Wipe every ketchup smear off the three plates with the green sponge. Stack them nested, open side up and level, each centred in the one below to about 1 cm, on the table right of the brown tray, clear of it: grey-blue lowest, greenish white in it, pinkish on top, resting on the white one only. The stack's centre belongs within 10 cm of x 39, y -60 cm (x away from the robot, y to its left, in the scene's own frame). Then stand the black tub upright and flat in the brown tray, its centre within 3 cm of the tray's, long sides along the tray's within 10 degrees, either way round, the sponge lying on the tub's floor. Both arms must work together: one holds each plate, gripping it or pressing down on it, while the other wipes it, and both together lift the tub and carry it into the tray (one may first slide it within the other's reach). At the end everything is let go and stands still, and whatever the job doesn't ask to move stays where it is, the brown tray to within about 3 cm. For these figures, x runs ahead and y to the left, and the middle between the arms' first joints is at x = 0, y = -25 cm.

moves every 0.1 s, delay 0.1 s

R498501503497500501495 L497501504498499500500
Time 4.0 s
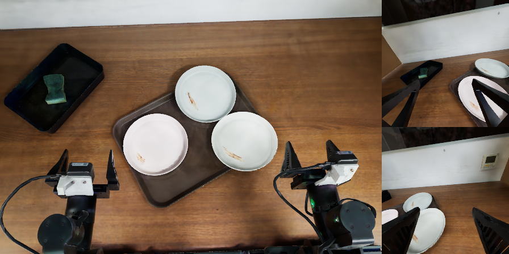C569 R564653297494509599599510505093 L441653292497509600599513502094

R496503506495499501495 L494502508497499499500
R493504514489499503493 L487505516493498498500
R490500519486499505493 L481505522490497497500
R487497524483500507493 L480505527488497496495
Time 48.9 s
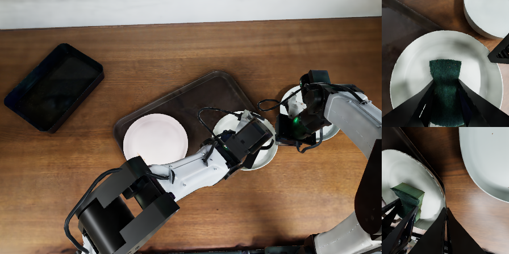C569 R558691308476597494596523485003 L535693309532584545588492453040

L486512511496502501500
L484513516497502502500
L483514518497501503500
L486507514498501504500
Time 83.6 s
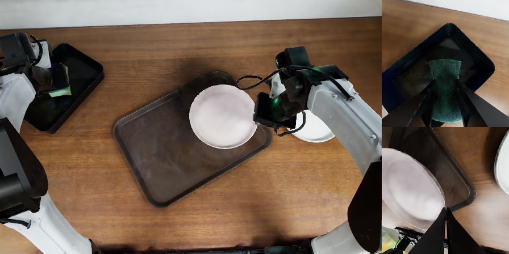C569 R544676318473596507594528481003 L401680354485584552596499530037

R537503499498500502500 L478529507500479501500
R537503501498500503500 L482527505500482501500
R538502503498500503500 L487521503501487502500
R538502505498500503500 L491517503501491503500
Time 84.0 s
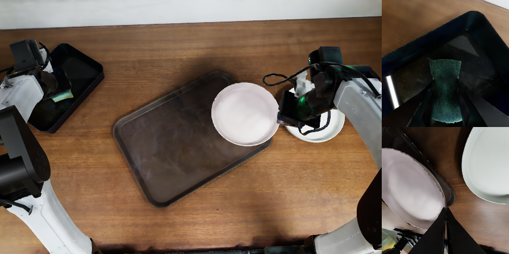C569 R558676319474596507593527477003 L396691356477585548589499545037

R537502509499500503500 L494514501501494502500
R537505509498501503500 L497515497499496502500
R537506508498501503500 L499513495498497501500
R537506508498501503500 L499512494497497501500
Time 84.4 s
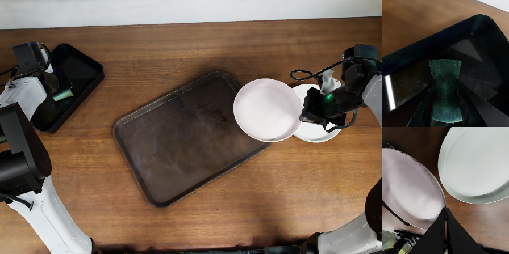C569 R573675321474596509592527473003 L394693358474583550587498548037

R538506508498501503500 L499511494497497501527
R538506509498501504500 L499511494497497501527
R538508509498501504500 L499510494497497501514
R538509509498500504500 L499510494497497501500
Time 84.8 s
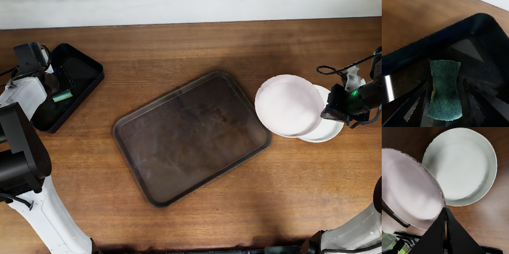C569 R587674323475596510591527469003 L394694358474583549587498549063

R537511508498500504500 L500501495498497501500
R536514508498500504500 L501492495
R530515507498499504500 L500477495498497499500
R524516505498498504500 L499460497499496499500
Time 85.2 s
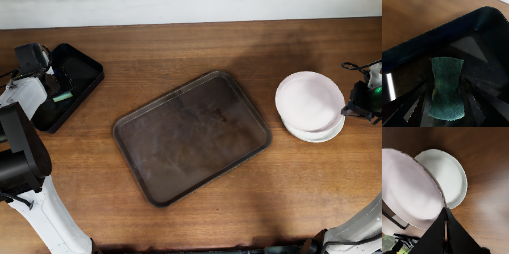C569 R601675325475596511590527466003 L394695356474585546587500550063

R516515504498498504500 L496449505504496500500
R511514503498498504500 L489441505506493499495
R509514503498499504500 L485441498505490496495
R505513502498499504500 L476451489505487494493
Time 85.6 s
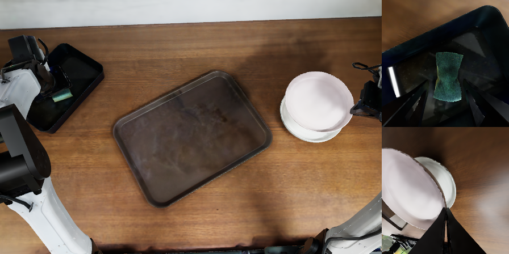C569 R607677326475596511591527467003 L394689353476589539585500553061

R502512501498499504500 L471461483505486493493
R499511501498499504500 L470470478504486491493
R499510501498500504500 L472474477503487490493
R499510501497500504500 L473474478504487491493
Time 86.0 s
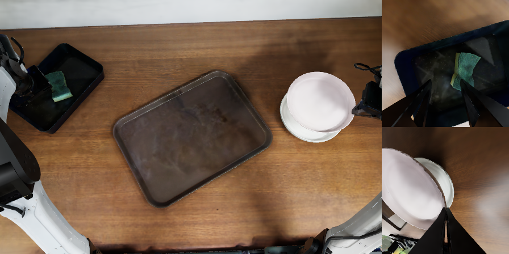C569 R608678326475596511591527468003 L385684345479592532576494565051

R499510501497500504500 L474474480505488491493
R499510501498500504500 L483475488505491494493
R498511500497500504500 L485476491505492495493
R498511500497500505500 L488477493504493496493
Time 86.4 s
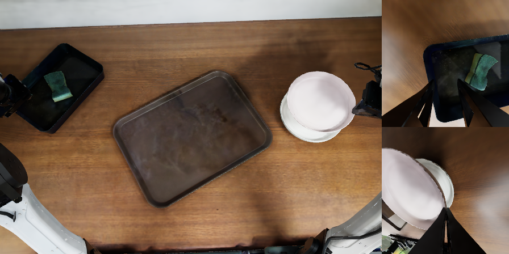C569 R608677326475596511591527468003 L377683337485595528566488574041

R498511500497500505500 L487479492503493496495
R498511500497500505500 L487481493503494497500
R499511501497500504500 L489486494503495498500
R499511501498500504500 L492491495503496498500
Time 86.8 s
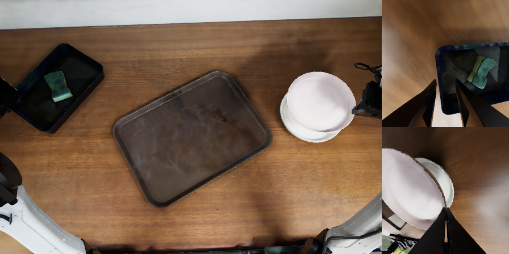C569 R608678326475596511591527468003 L373680333488595528560485578035

R499509500498500504500 L493493495502496498500
R498507500499500503500 L494494495501496497500
R499506501499501503500 L495495495501497497500
R498507500499501503500 L495497498502498499500
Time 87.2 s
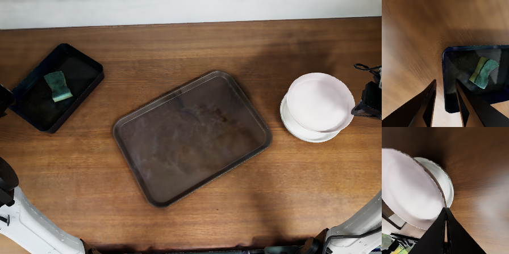C569 R608679326474596510591527468003 L371680331489596527557483580035

R498507500499500503500 L496500499501498499500
R498507500498501504500
R497506499498501504500
R498506501499501503500
R498506501499500503500
R498507500499500503500
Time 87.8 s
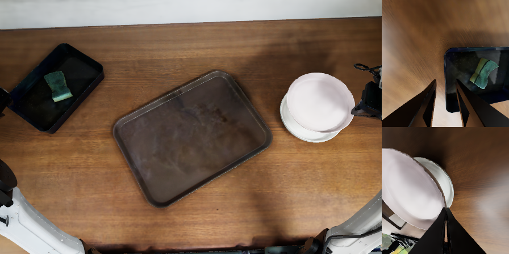C569 R608679326474596510591528468003 L370680330490595528556482581035

R498506501499501503500
R498506500499501503500
R498506500498501503500
R498506500498501503500
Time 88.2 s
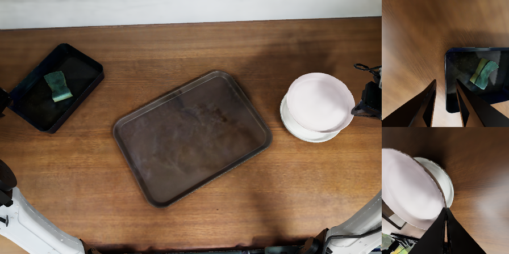C569 R608679326474596510591528468003 L370680330490596528555482581035

R498506500499501503500
R498506501499501503500
R498506500499501503500
R498506500499501503500
R498506500498501503500
R497506499498501503500
R498506500499501503500
R498506500499501503500
R498507500498501503500
R497506499498501503500
R498506500499501503500
R498506500499501503500
R498507500498501503500
R498506499498501503500
R498506500499501503500
R498506500499501503500
R497511499498501504500 L500505502
R496516499497500505500 L499510503
R496525499497500505500 L498516504
R495532498497500506500 L498519504
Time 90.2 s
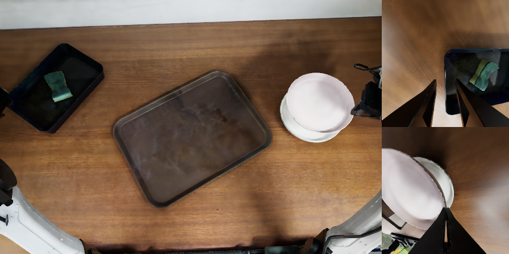C569 R608679326474596510590528468003 L369681331490595528555482581035

R495528497497501505500 L500515502
R493527494496501506500 L501517501
R494526495497501505500 L501517502
R494524495497501505500 L502517501
